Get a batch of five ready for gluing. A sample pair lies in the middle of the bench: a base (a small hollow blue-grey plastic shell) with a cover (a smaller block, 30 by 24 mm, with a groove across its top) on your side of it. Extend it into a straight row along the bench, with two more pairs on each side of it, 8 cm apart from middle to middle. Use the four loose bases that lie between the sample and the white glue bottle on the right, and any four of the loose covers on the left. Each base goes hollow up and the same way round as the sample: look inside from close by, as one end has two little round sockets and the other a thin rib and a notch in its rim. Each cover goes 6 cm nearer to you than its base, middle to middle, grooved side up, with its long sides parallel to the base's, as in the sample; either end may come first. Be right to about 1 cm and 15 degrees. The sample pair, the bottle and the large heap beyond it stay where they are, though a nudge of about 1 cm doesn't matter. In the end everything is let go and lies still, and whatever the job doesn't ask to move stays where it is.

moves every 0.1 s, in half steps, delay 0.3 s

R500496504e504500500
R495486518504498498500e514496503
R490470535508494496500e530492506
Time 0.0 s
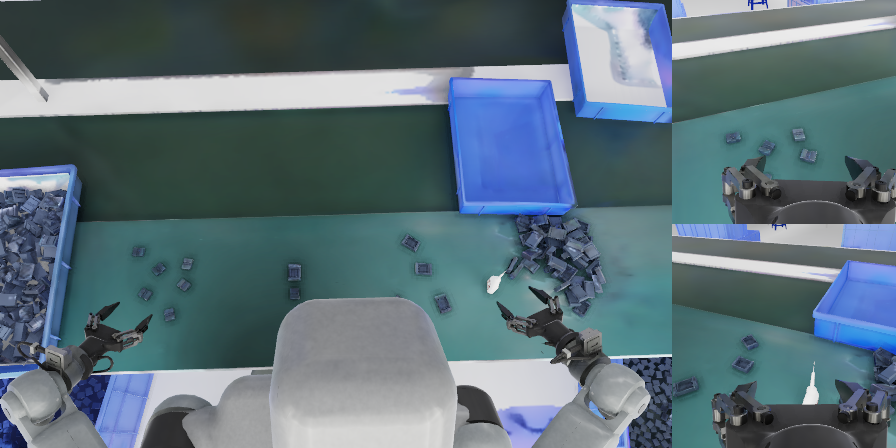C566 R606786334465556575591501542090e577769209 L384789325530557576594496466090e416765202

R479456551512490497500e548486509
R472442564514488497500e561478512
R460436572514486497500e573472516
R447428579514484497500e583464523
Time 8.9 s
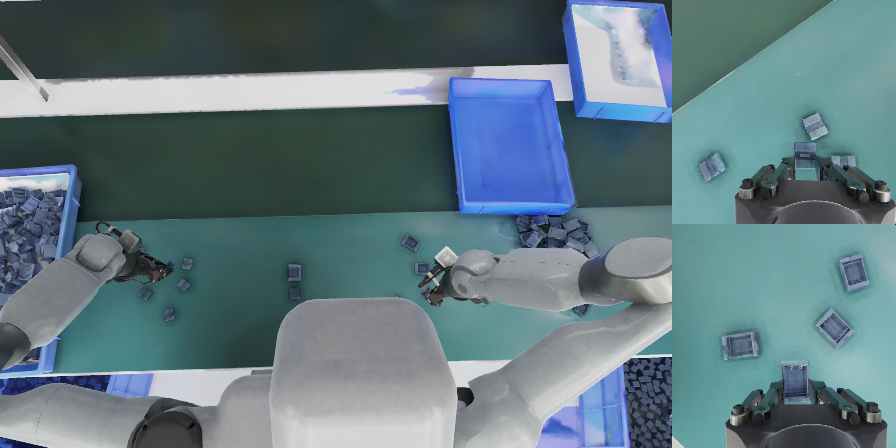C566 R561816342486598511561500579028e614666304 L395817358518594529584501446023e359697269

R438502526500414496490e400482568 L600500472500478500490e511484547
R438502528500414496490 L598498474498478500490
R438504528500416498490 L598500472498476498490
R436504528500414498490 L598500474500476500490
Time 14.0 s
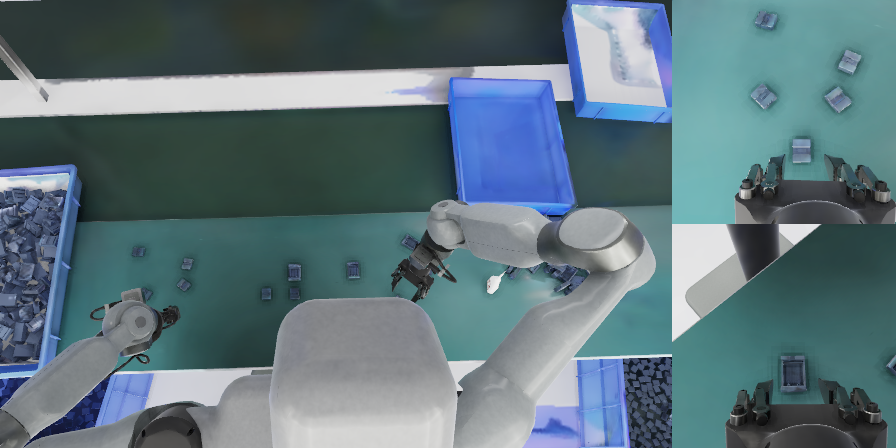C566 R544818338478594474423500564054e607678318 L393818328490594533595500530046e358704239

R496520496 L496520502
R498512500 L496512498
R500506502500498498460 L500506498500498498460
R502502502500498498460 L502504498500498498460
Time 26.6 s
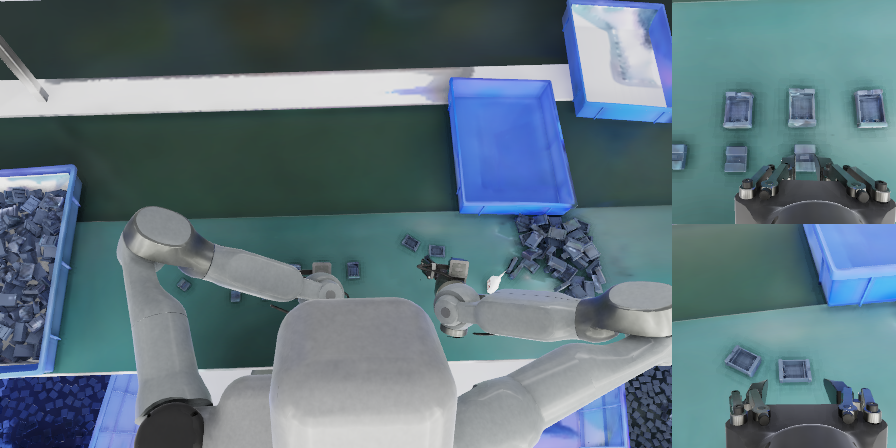C566 R571816368505577564600501491065e629697293 L494824346499594534600500504023e417708333

L502502496
L502502496
L502502496
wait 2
R500510508 L500500498500500500514
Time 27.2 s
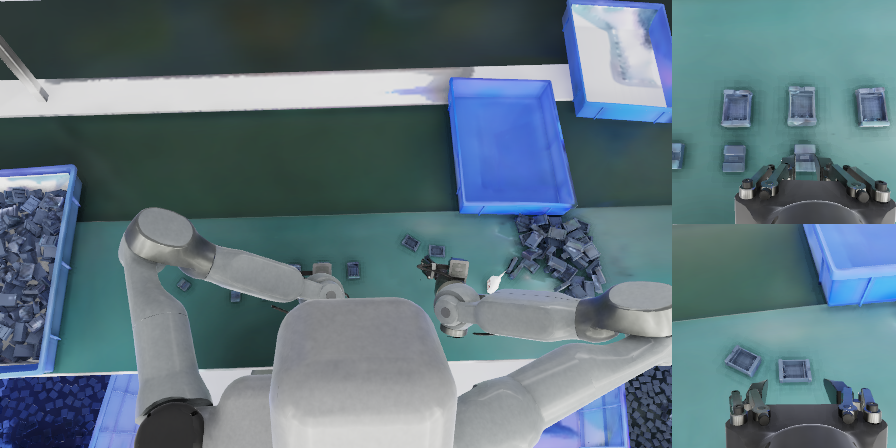C566 R571816368505577564600501491065e629697293 L494825346499594534600500504023e417709333

R501520518500498500500 L498500498500500500511
R502532526 L498486498500500500509
R504536530 L500470500
R502532526 L488456503500502500500
R501526522 L474450502500506498500
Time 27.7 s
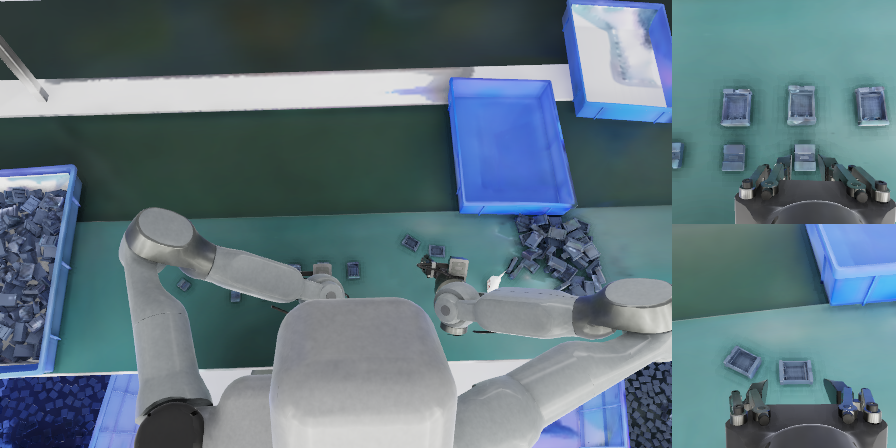C566 R572819371505577564600501491065e628698296 L494824345498594534600500503033e416708333

R499516512 L436462502500512500519
R498510508 L412474503502516500519
R498504504500500500460 L382488499500520500513
R498502504500500500460 L370494496498524500500
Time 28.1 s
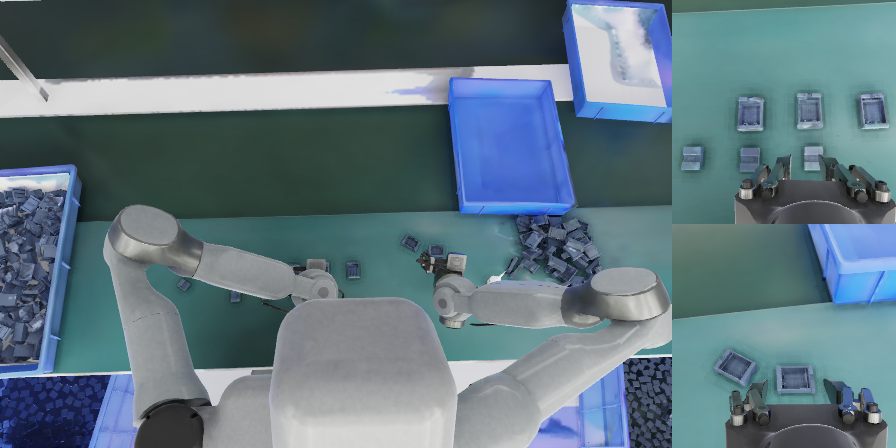C566 R572824374505577564600500492065e625699300 L488816346501594534600500498039e407701329

R498500502500500500460 L360498498500522502500
R500500502500500500460 L364498498500522500500
R500500502500500500460 L364498498500522500500e401474378
R500500502500500500460 L362498502500522502500
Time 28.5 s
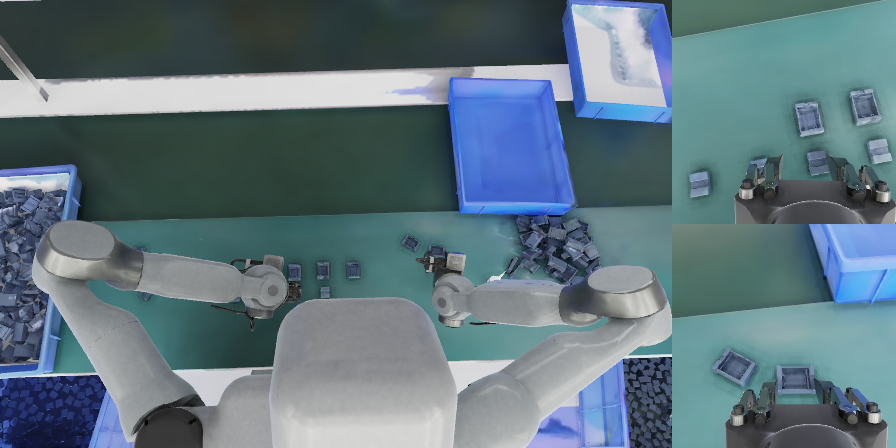C566 R572825375505577564600501492043e625700301 L462814347507594534598500481052e385692313

L362500502500522502500
L359500506500520500500
L357500506500520500500
L355498510500520502500
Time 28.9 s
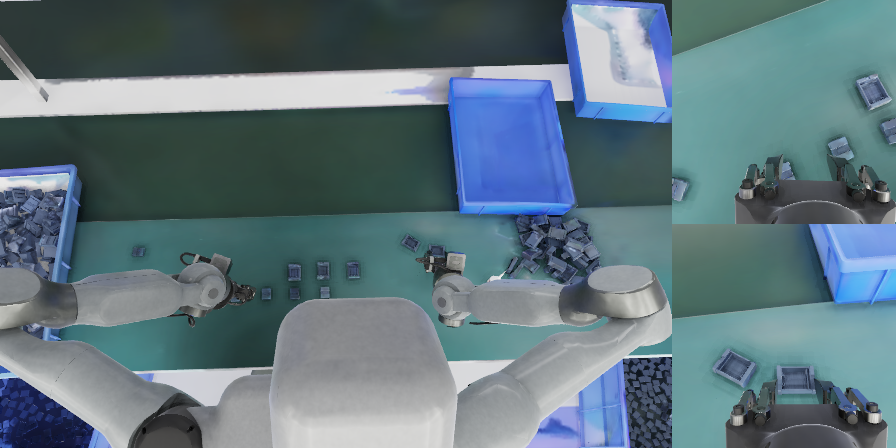C566 R572825375505577564600501492043e625700301 L435814346513594532592500462052e368687289

L371498509500516502500e487484441
L385498509502514502500e498474468
L418500505502510502500
L444500505500504500500
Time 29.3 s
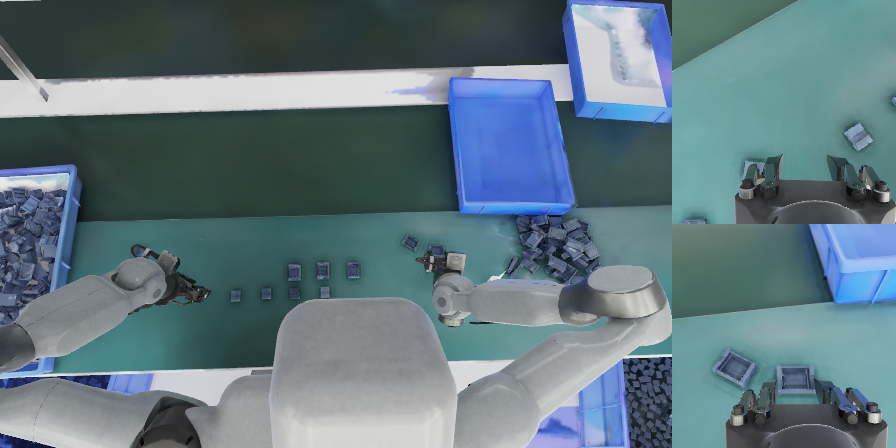C566 R572825375505577564600501492043e625700301 L409815346519594529585499447052e360687270

L476498503e504486504
L488498505e504486508
hold
hold
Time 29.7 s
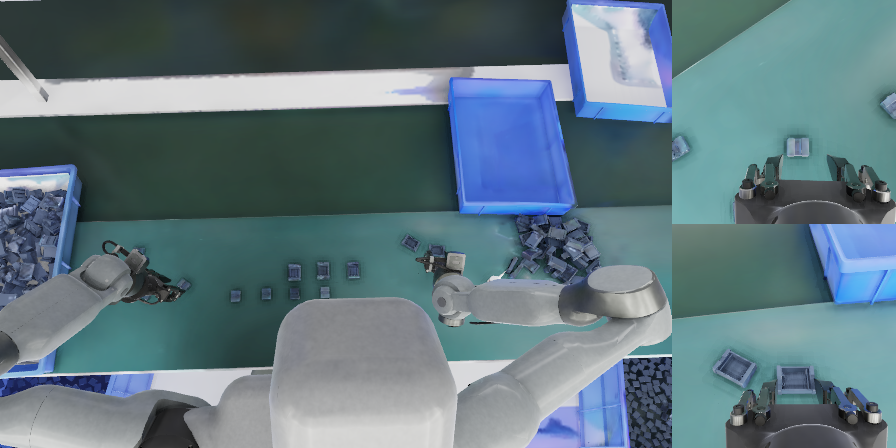C566 R572825375505577564600501492043e625700301 L397815347521594528581499442052e360684266

L500498504
L500498504
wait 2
R500488500 L502510506
R500474500 L503524510
R500462498498496500490 L506538508
R500458498494494500490 L508544508500498502500
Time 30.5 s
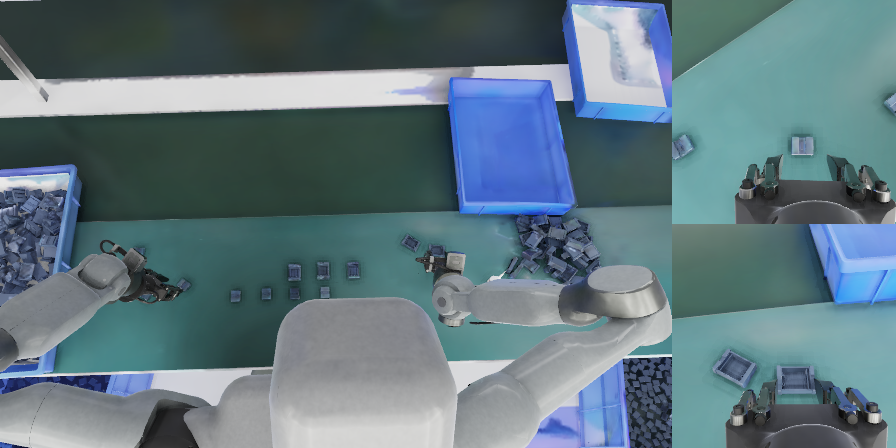C566 R572824375505577564600500492043e625699300 L397815348520594528582500442052e361683269

R500466500490490501490 L508538506
R496474502486484503490 L506530504e512504539
R498484502482480501490 L502520504e508500527
R498488508482478499490 L500512500
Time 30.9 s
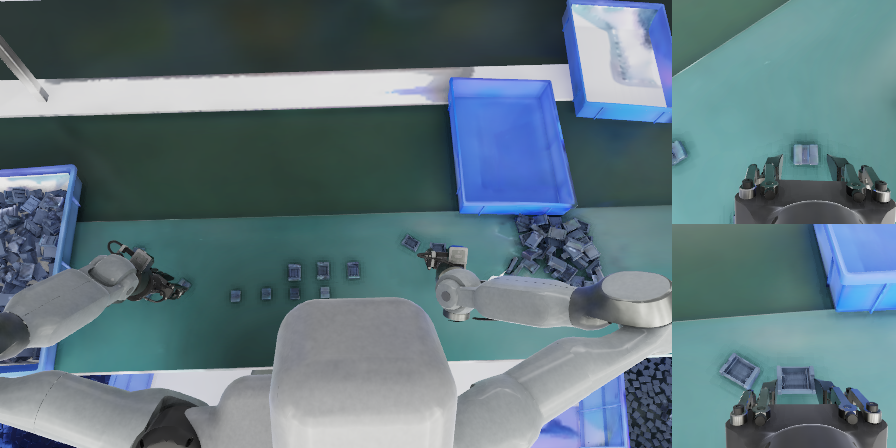C566 R571818374501581559600500498043e628695296 L399823350520594529582500443052e362684276

R492490508482476497490 L500506498500500500460
R486494505480476495490 L500502500500500500460
R476494505482474495490 L500500498500500500460
R470494506484474495490 L500500498500500500473
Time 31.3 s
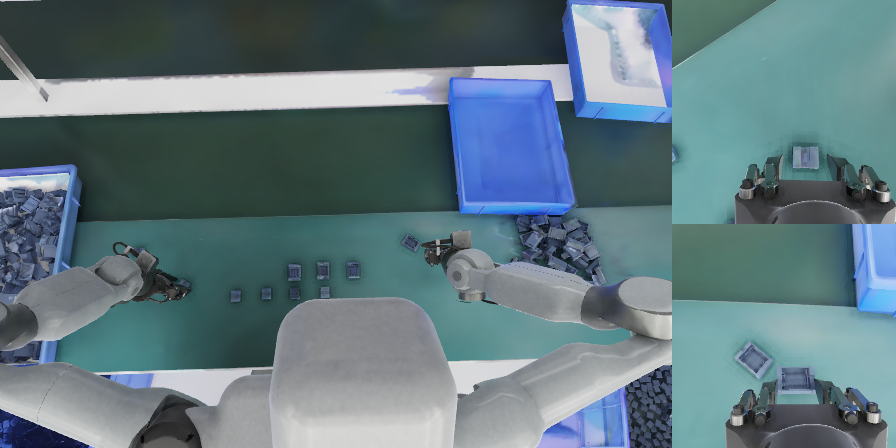C566 R569817373492589545599501516043e628691294 L399825351520594529582500443040e364684280

R466494506486474493490 L500500498500500500473
R460496504486472493490 L500502498498500500473
R454496501488472493490e446458561
R452496503490472493490e438452565
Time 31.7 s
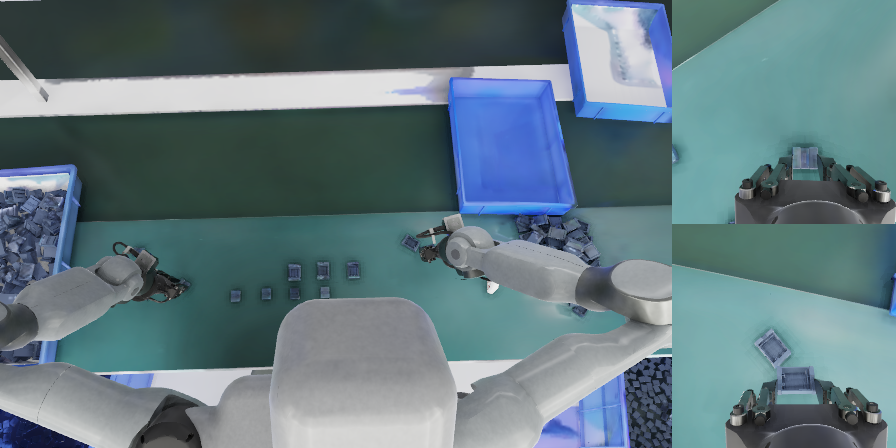C566 R563816372488594531594501534043e623686301 L399825351519594529582501443028e364684280

R448498499492472494490
R444500499494472494490
R436500494496472494490e429462554
R430500494498472496490e419458555
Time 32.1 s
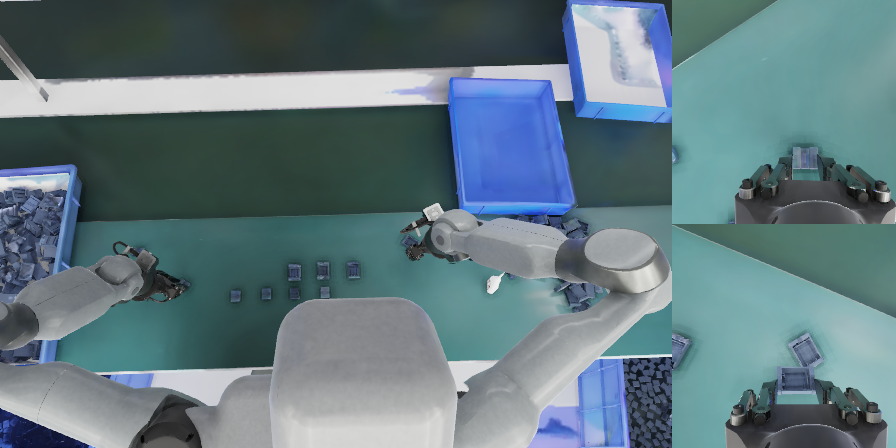C566 R553816371487597520586501551043e613680312 L399825351519594529582500443028e364684281

R430500492500470496490
R426500494502470498490
R416500491502472502490e430478538
R411502489504472504490e424478538
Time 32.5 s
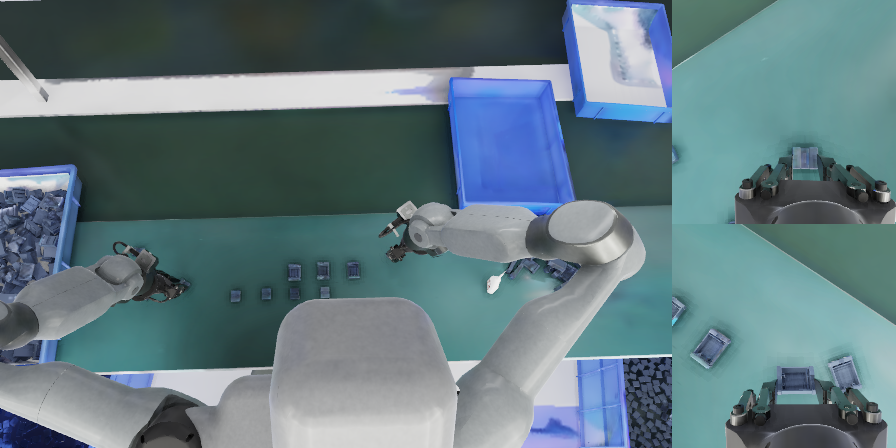C566 R539816370485598515574500567043e600674322 L399825351519594528582500443028e364684281

R412502489506470502490
R407502487506470506490
R397502482505472510490
R395502484507472512490e448508525
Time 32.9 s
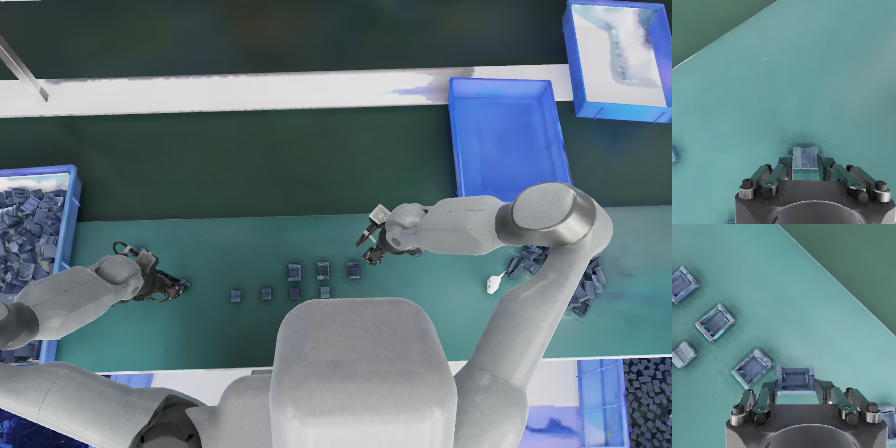C566 R521816369480597515559500581043e588672328 L399825351519594528582500443028e364684281

R389502484507472514490e448512525
R387504483507472514490
R379502481507472518490
R377502481507472520490
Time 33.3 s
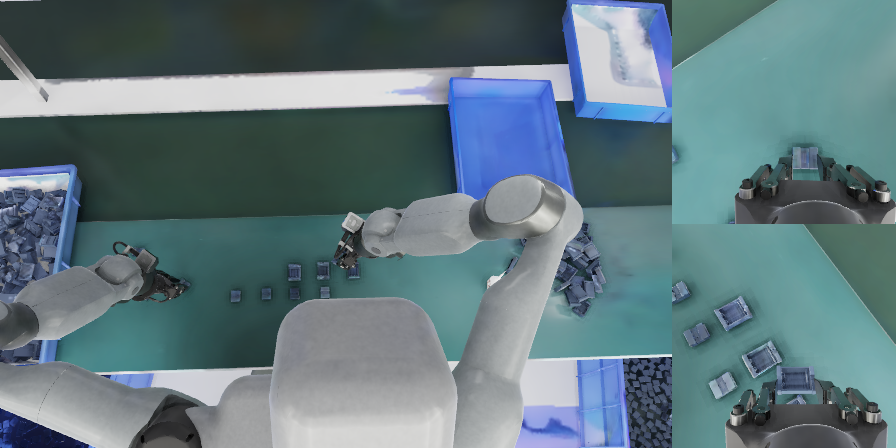C566 R500816366468594514542500591043e579674333 L399825351519594528582500443028e364684281

R371504480505472522490
R367504480505472522490
R361506480505472524490e461572520
R357508478502472526490e461586518
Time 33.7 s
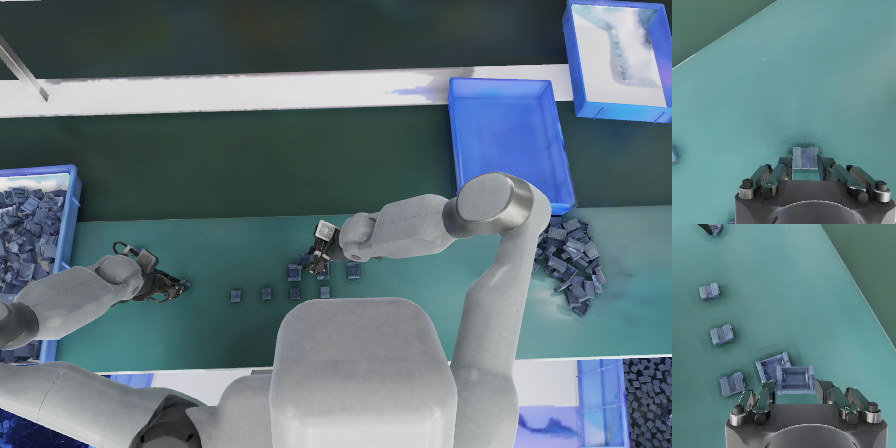C566 R474815363451587511523501597043e570681337 L399825351519594528582500443028e364684281

R367514480501478524490
R381518483501480520490
R415526483499484514490e466576504
R446534491499490510490e484576499
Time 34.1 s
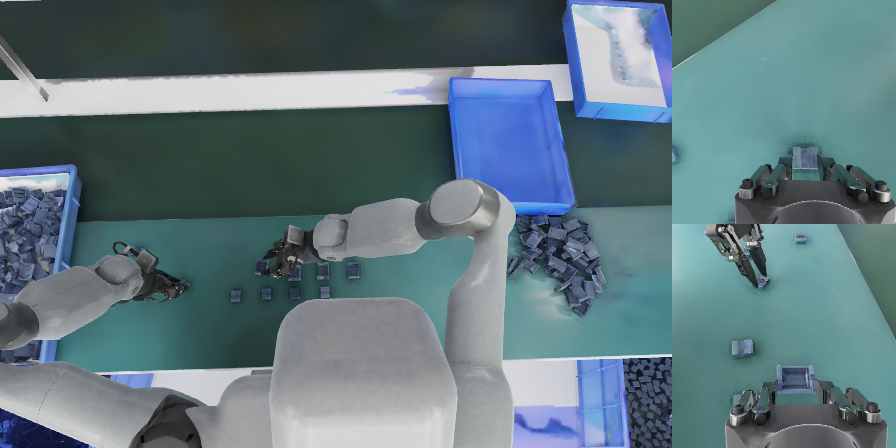C566 R446816360435576502504500600043e561694341 L399825351519594528582500443028e364684281

R476534495498498506490
R494534498
R498522498e510536495
R502516498e518536495
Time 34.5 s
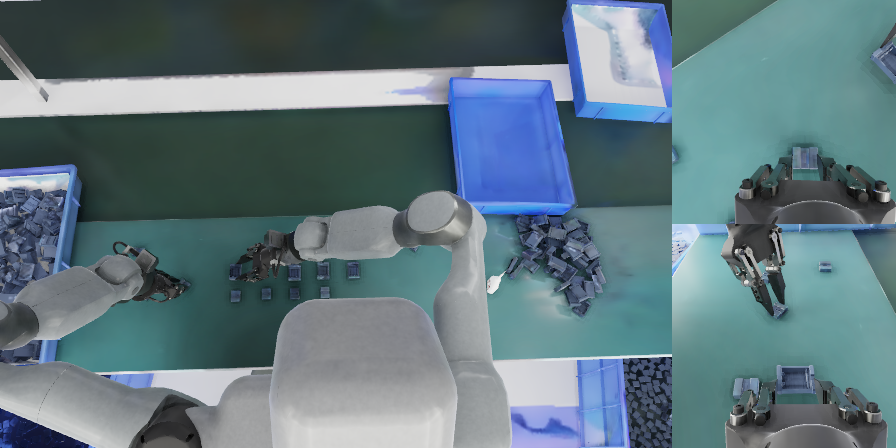C566 R434821358430571497496501600043e555706341 L399825351519594528582500443028e364684281

R500506500
R504504504
R504504502
R504502502
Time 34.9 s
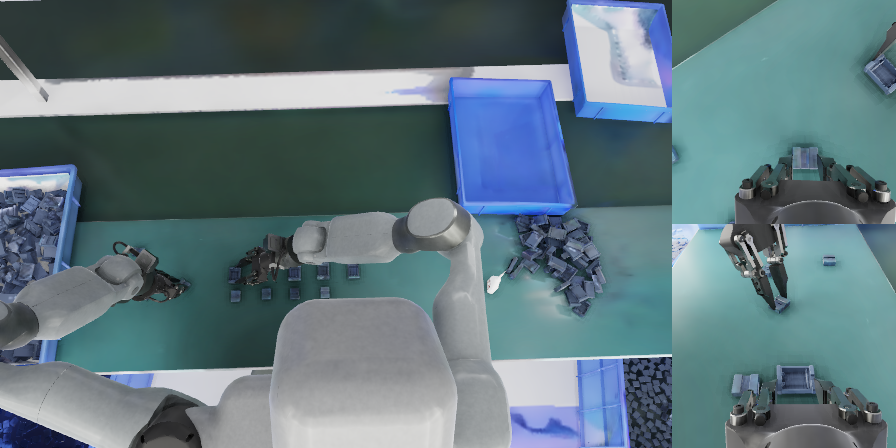C566 R433824357430571496496501600043e556711341 L399825351519594528582500443028e364684281

R504502502
R504504502
R504502502
R504502502
R504502502
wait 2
R502502500500500498514
R502502500500500500511
R502502500500500500509
R496496500
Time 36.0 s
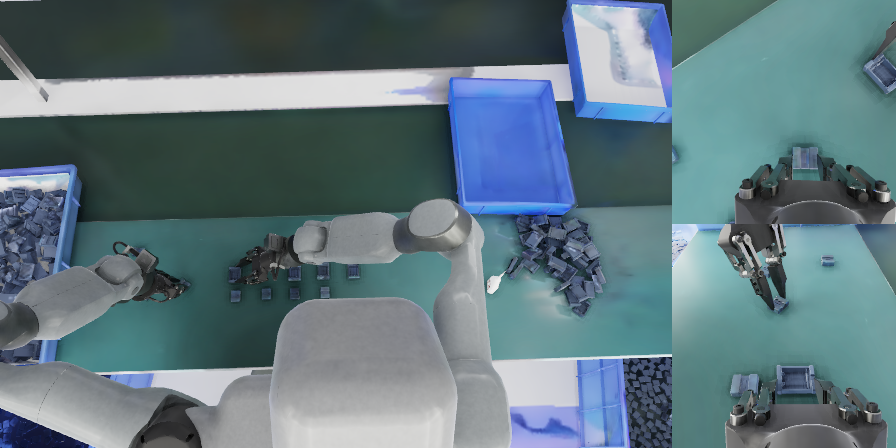C566 R433824357429571496496501600044e556712341 L399825351519594528582500443028e364684281

R496496498
R496498498
R496498498
R496482500 L500488498
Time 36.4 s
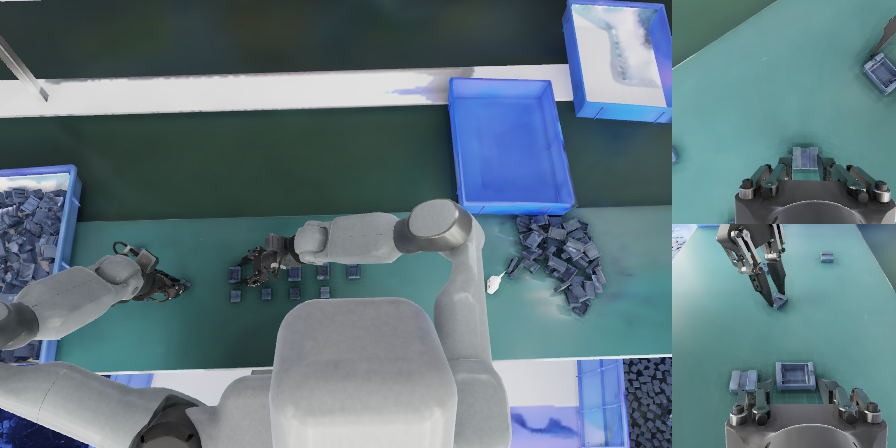C566 R434825357430571497496501600053e557711341 L399825351519594528582500443028e364684280

R498468500 L500474498
R512454503500496498500 L516462503502504500490
R528452506500494498500e540476498 L532458502502508500490
R561460518502488494515e554472495 L570468500502516498490
R589474523500482492515 L598478498502522498490
R616484535503478490510 L624488495500528500490
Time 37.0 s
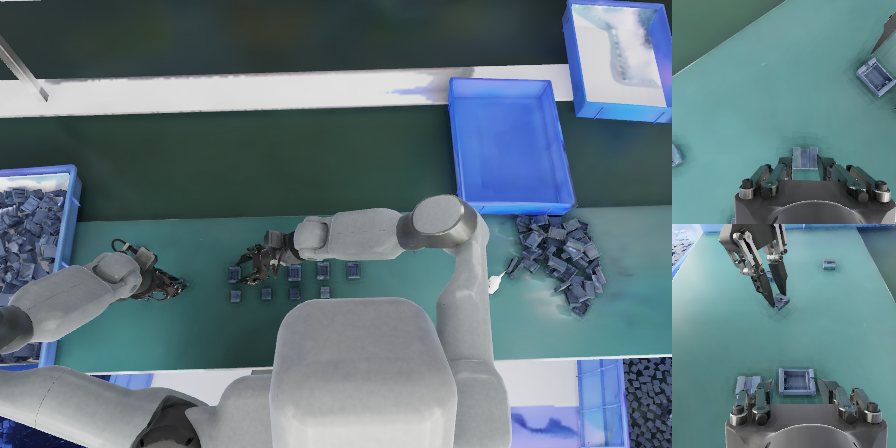C566 R436817357431572495493501600053e560707341 L401819350519594528581501441028e364682280

R634494542505476488500 L639494494500530500490e545480587
R642500544505476486500 L647496493500532498490
R640500544507476484500 L645498490500534498490
R640500544507476486500 L643500492500532500490
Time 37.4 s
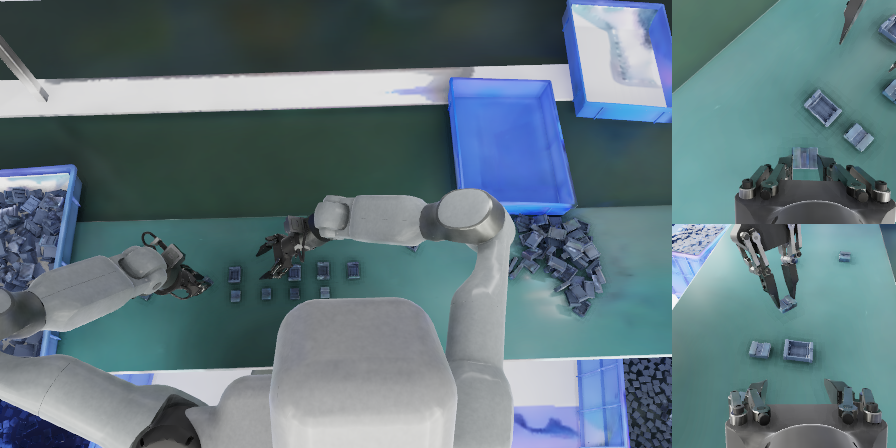C566 R460814361439577482473501596067e570699339 L428816350525594523567501425029e371679292

R638500542507476486500 L643498494500532500490
R640502542507476486500 L643498494500532498490
R638500538507474488500 L642498496500532498490
R640500540509476488500 L638498498502532500490
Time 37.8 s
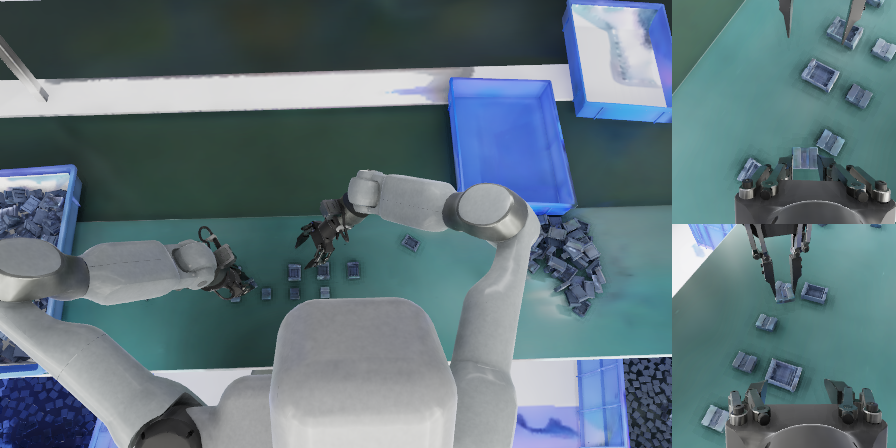C566 R485814367450583475456501590067e576694338 L453816348529594517550500413029e383678308

R638500538509476488500e516480493 L638498500502532500490
R636500536509474488500e514482493 L640500498502530500490e618502565
R640502538511474487500 L640500500502530498490e623504557
R638500536511476489500 L624506501502528498490
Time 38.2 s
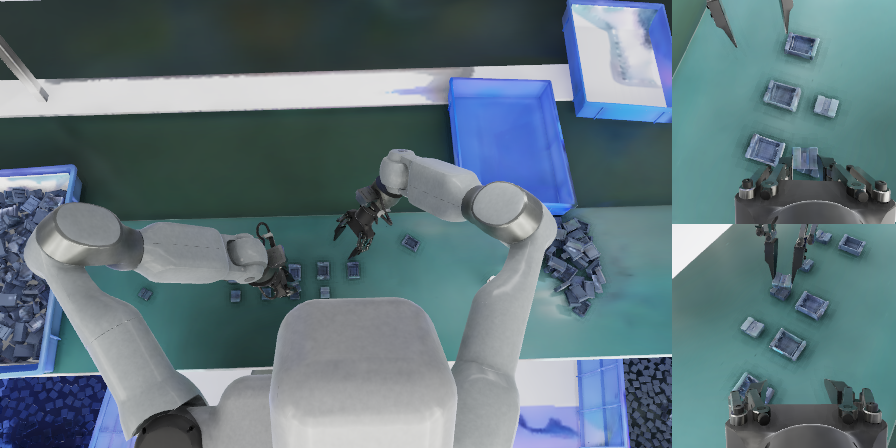C566 R512814373461587470439500579067e581691336 L483816346533594510528500404029e402680324

R638500534511476491500 L608512504502524500490
R624500531511478491500 L574522504500516500490
R611500528508480492500 L548526507502510500490
R575498520506488496500e529516488 L518530507e508540506
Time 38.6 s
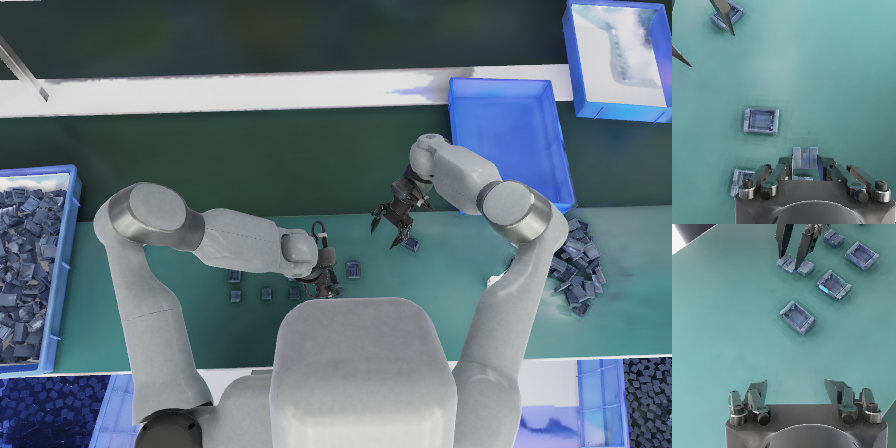C566 R539814379474592470423500564067e585689334 L509818345534594503508500400029e422683334

R551502513504494496500e529520488 L508526504e492540504
R518502501 L500520504
R504502500 L502510504
L502504506
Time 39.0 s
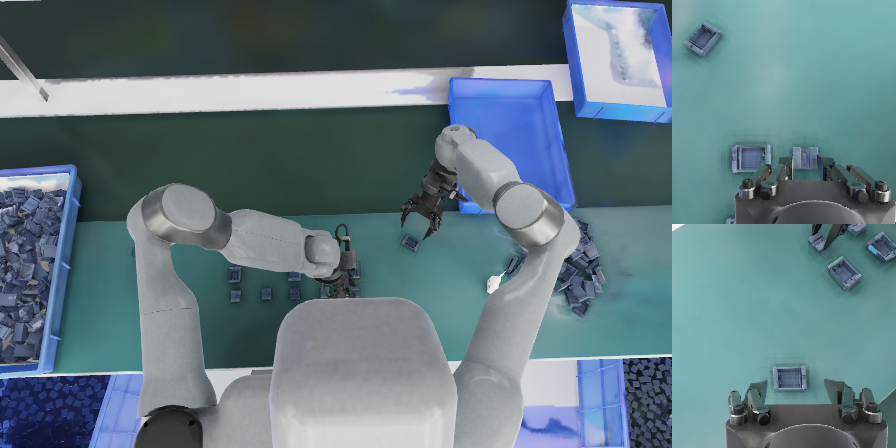C566 R556814384482594472417500555067e589690333 L514824345534594502503501400029e430688336

Re508510496 L502500506
Re508510496 L502500506
L500500506
L500500506
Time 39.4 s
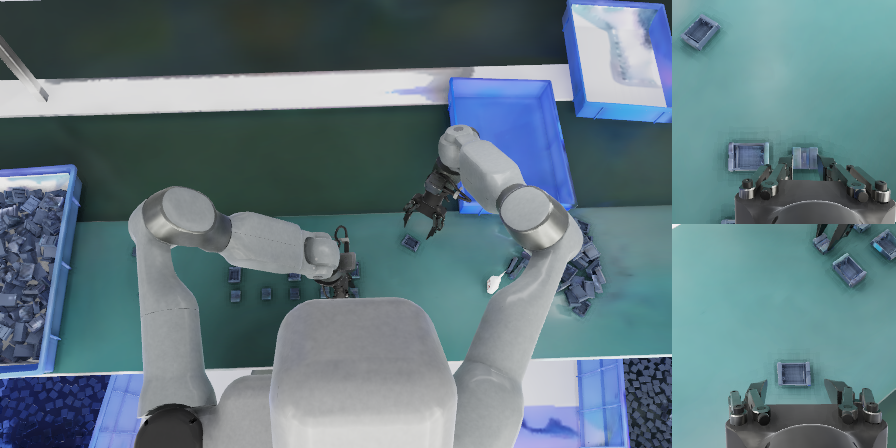C566 R556814384482594472416501555067e590692332 L515825345534594501504500400029e429691336

L500500506
L500500504
hold
hold
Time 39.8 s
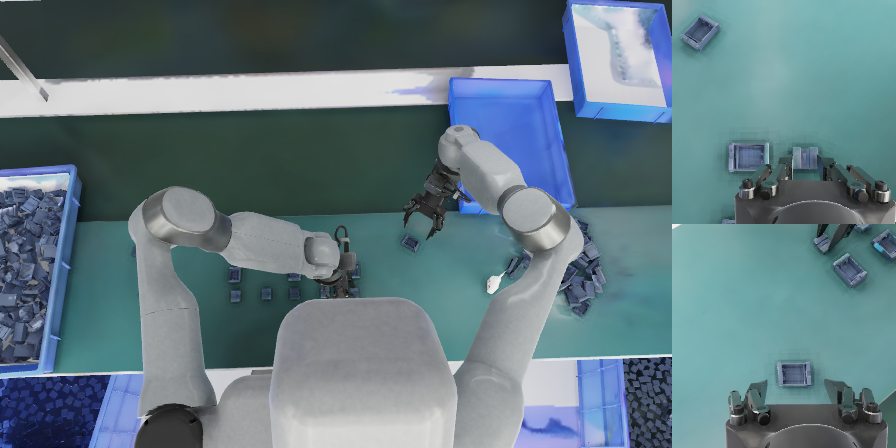C566 R556814384482594472416500555067e591693332 L515825345534594501503500400029e429691336

hold
hold
R500512498 L500500502500500500514
R498522496 L500500502500500500511
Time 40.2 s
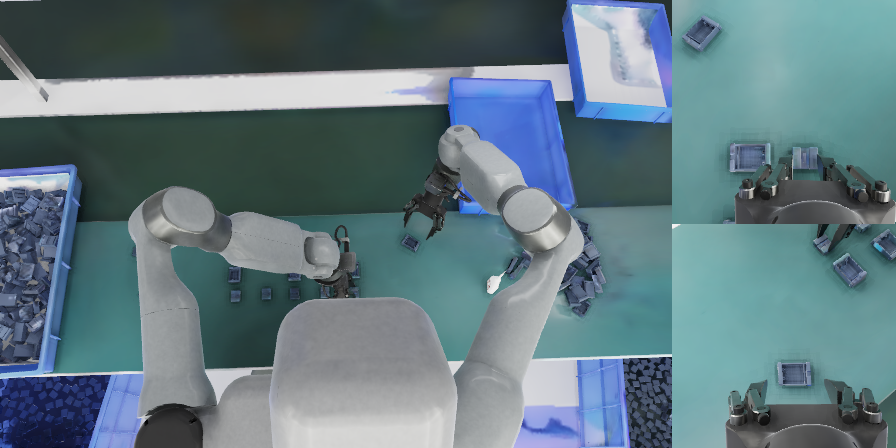C566 R557814384482594472416500555067e591693332 L515825345534594502504501400029e429691336

R492536492 L500484500500500500509
R489544487 L500466498
R489540485e506534498 L488450499e471468490
R491530487e508532496 L476444497e461460486
R488518491 L440452493
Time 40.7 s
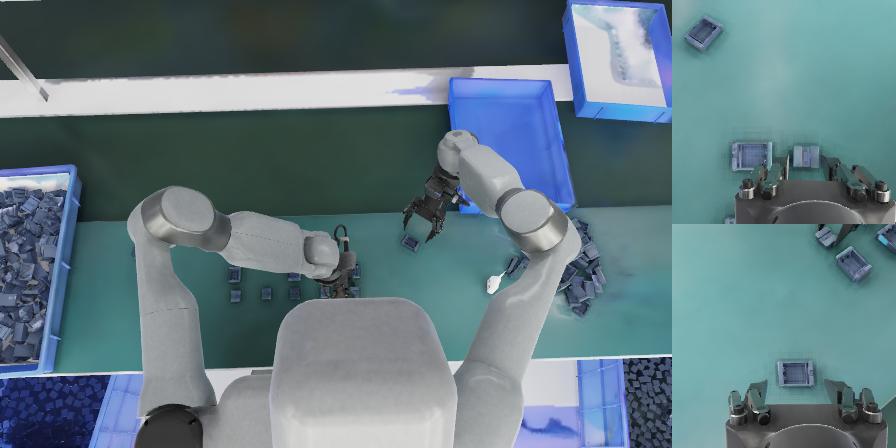C566 R556820383482594472417500555067e591696332 L514822346534594502504501400038e427689335

R494510496 L414462491
R496504500500502500460 L382476489498500500540
R498500500500502500460 L371478486498500500540
R496500500500500500460e510516493 L362480488498498500539e417450441
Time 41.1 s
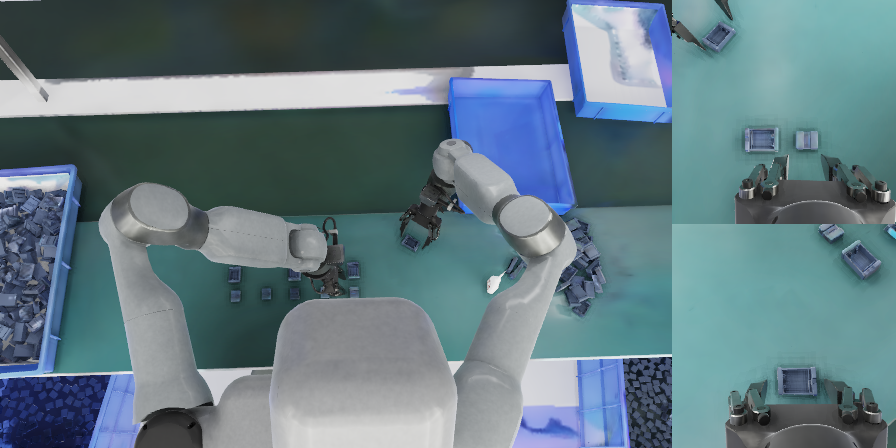C566 R555825381482594472416501555067e592700332 L502813346534594503504502400038e416680331

R496500500500500502460e512518493 L366482488498500500520e422454437
R492500498500500504460 L364482490498500502509
R502500500500500500460 L366482490
L366482492
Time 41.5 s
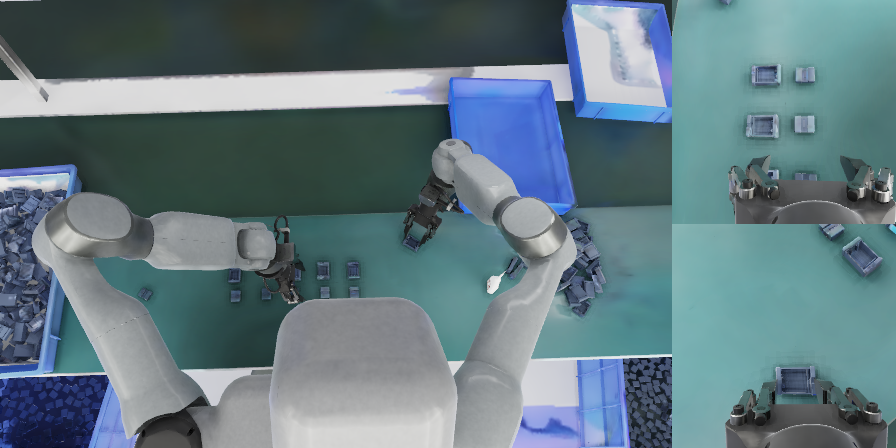C566 R555825381482594472417501555043e593701331 L475809345535594502503501400087e398672319

L364484494
Re510516493 L378484497
Re510516493 L390486500e448498429
L426490500e463504450
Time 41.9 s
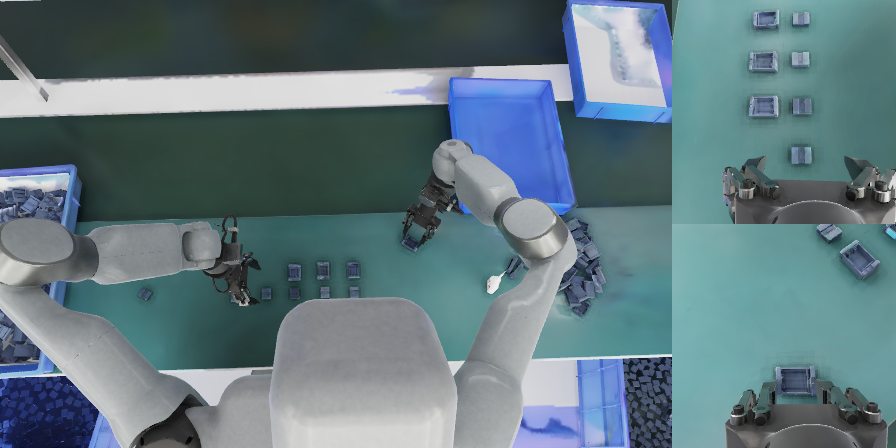C566 R555825381482594472417500555043e593702331 L447806343534594501503500400089e384667304

L456492501
L484494501
L494498502
hold
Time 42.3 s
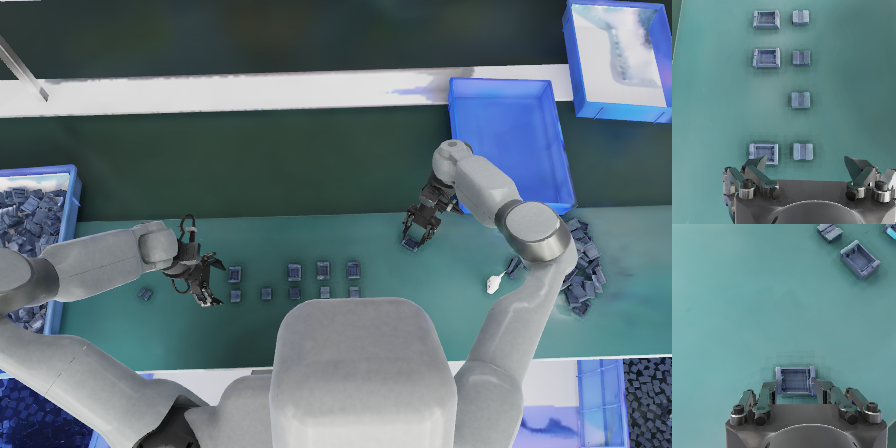C566 R555825381482594472417500555043e594704330 L431804342534594502504500400089e376666294

hold
hold
hold
hold
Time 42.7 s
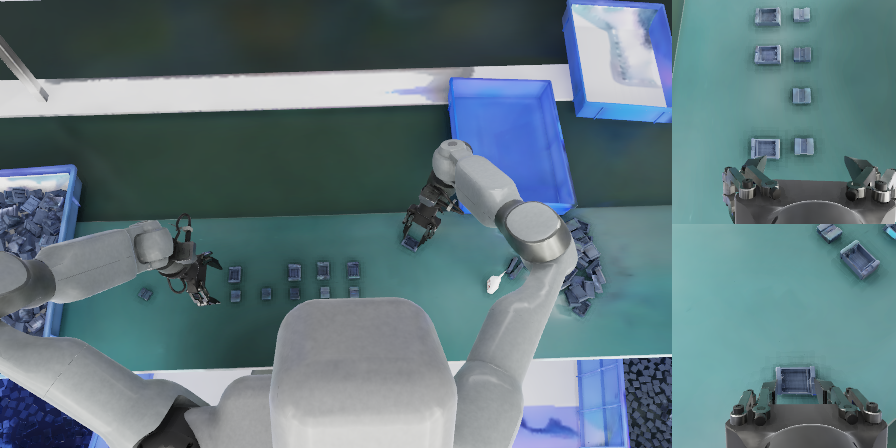C566 R555825381482594472417500555043e594704330 L430804343534594502504501400089e376666293

R500486500
R500474500
R482462497500504502490
R468458494500506502490
R439466486500512502490
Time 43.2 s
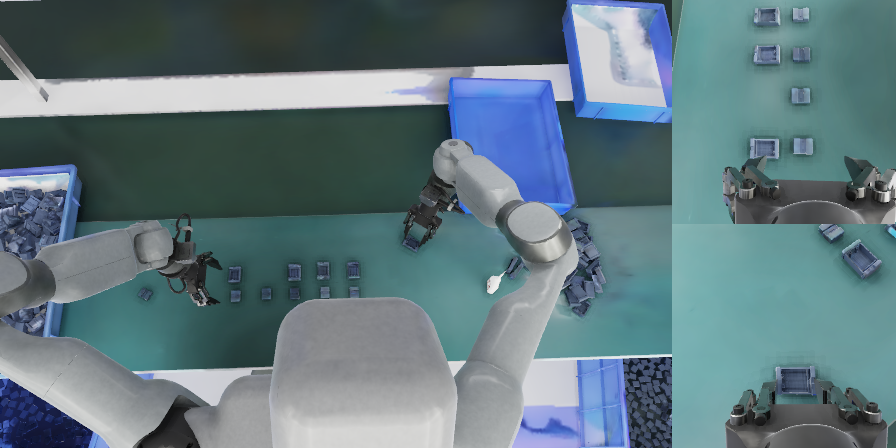C566 R556823381482594472417501556043e595703330 L430804342534594502504500400089e376666293

R413476481498520502490
R387486471498524504490
R373490471498526504490
R366492464498526506490
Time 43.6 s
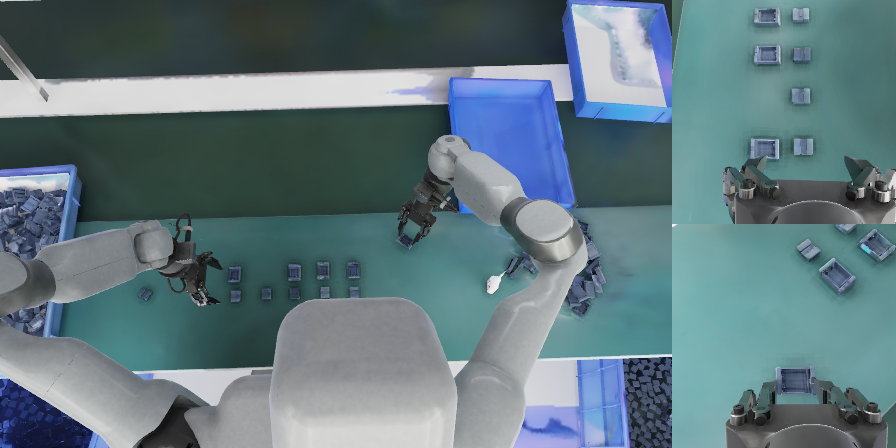C566 R545817379479594473424502565043e596699329 L430804343534594502504500400089e376666293

R366496466498526506490e469484516
R368496462498526504490e463484520
R372498462498526502490
R368496460498526504490
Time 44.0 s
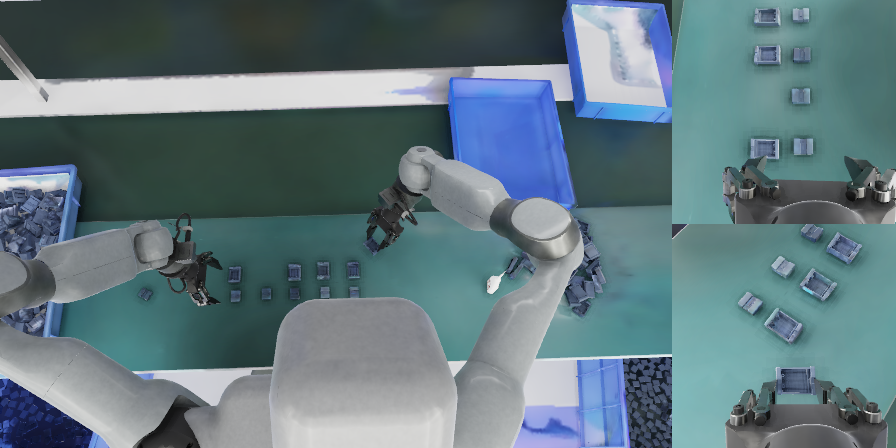C566 R520816374470593478442500581043e593697331 L430804343534594502504500400089e376666293

R368498460498526504490
R366500456498526504490
R366500456498526506490e443512523
R366500454498526506490e435512522
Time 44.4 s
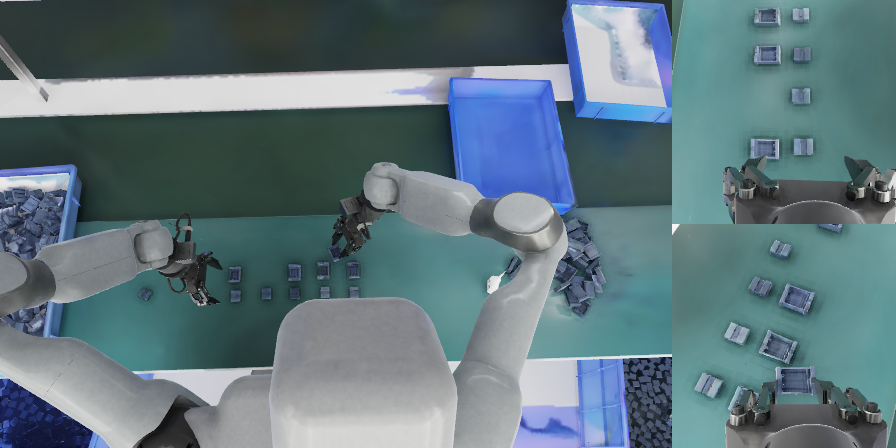C566 R496816369465593485462500593043e586697334 L430804343534594502504500400089e376666293

R372502456498526502490
R378508457498522504490
R388512459498518504490
R422524465498512504490e437508512
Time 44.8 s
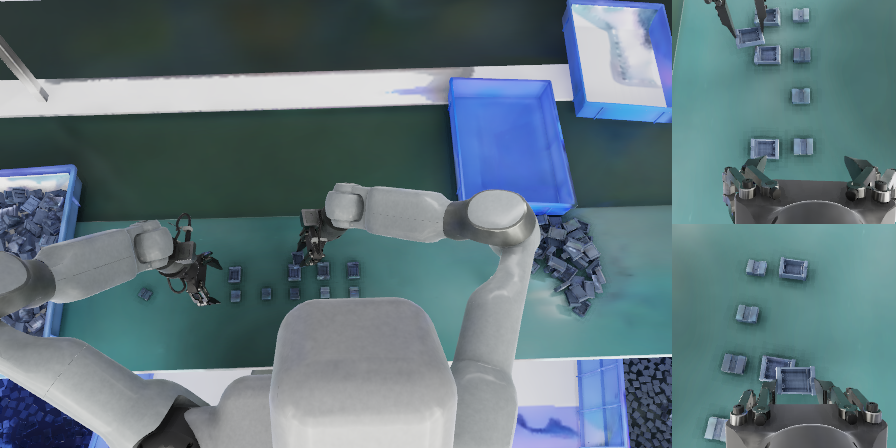C566 R471816364461592494485500599043e575701338 L430804343534594502504500400089e376666293

R445528477500508504490e443492511
R486534495
R492528496
R498522496
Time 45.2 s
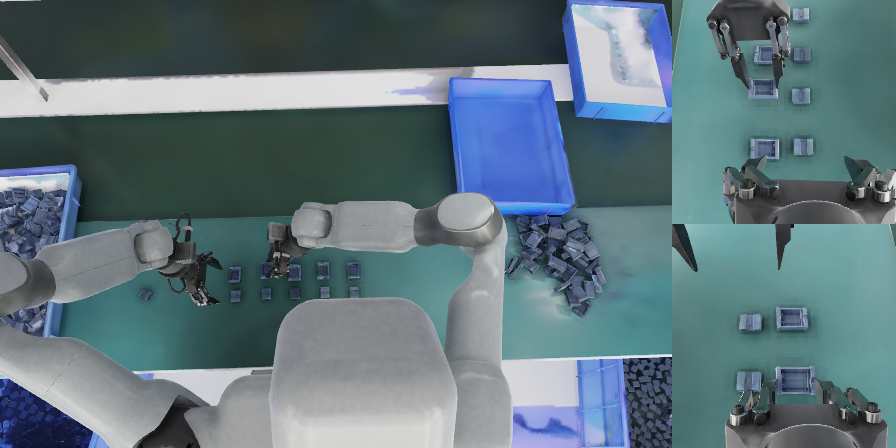C566 R454820359458591498497501600043e566706340 L430804343534594502504500400089e376666293

R498516496e480488503
R498508498e482484503
hold
hold
